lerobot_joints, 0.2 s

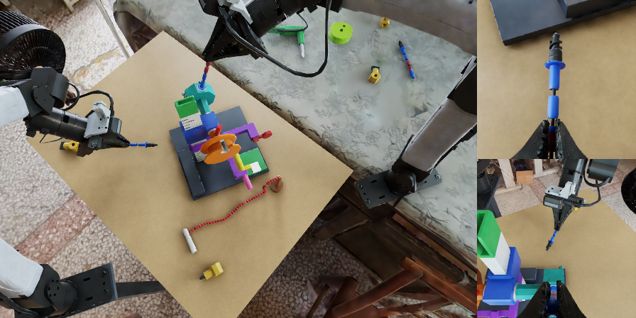R joints 35 98 92 -40 -46 -38, 289 -45 283, -1 87 -50, 100 3 2, 7. L joints -16 112 73 -52 42 92, 294 198 60, -22 -64 -74, -95 31 1, 7. Camera -83 15 709, 36 -10 -93, -32 -95 -2
{"right_j1.pos": 35.1, "right_j2.pos": 97.5, "right_j3.pos": 91.6, "right_j4.pos": -39.7, "right_j5.pos": -45.8, "right_j6.pos": -37.8, "right_grip.pos": 8, "left_j1.pos": -15.8, "left_j2.pos": 112.0, "left_j3.pos": 72.6, "left_j4.pos": -52.4, "left_j5.pos": 42.3, "left_j6.pos": 92.4, "left_grip.pos": 8}

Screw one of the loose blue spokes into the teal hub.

{"right_j1.pos": 35.1, "right_j2.pos": 97.5, "right_j3.pos": 91.6, "right_j4.pos": -39.7, "right_j5.pos": -45.8, "right_j6.pos": -37.8, "right_grip.pos": 5, "left_j1.pos": -19.5, "left_j2.pos": 102.7, "left_j3.pos": 78.4, "left_j4.pos": -59.8, "left_j5.pos": 34.4, "left_j6.pos": 80.2, "left_grip.pos": 0}
